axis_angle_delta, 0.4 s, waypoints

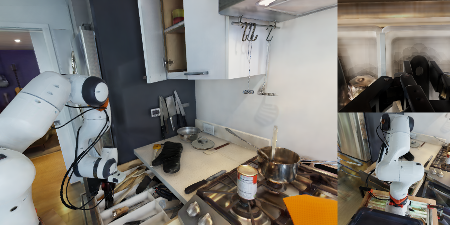R 351 206 -130, -20 4 -98, 36 93 -4, 26. Camera -3 -570 566, 75 61 -24, 61 -79 -9

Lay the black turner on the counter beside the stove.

position: 0.0 0.1 1.6; rotation: -0.43 -0.85 0.30 0.5; gripper: 0.0
